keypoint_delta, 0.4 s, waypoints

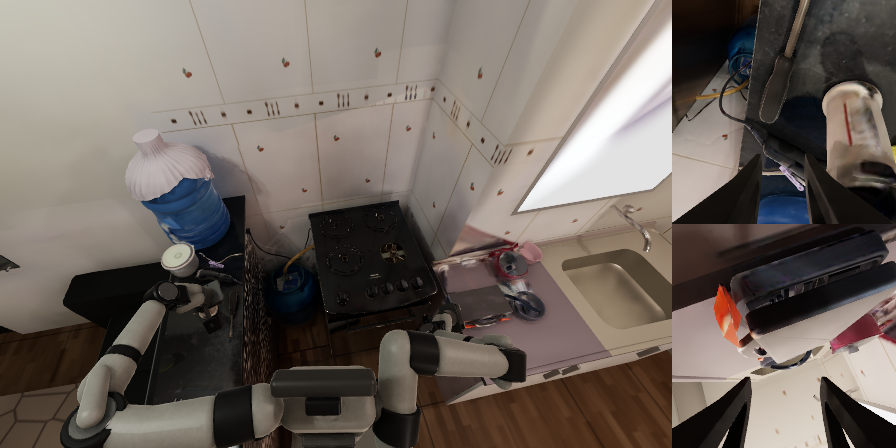R 454 1112 435, 70 63 33, -13 -34 93, 44. L -419 892 411, 0 95 32, -90 14 -41, 26. Camera 1159, -2 77 63, 100 3 0

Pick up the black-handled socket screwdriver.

R500500500501502496500498504 L526553485480500484496514466
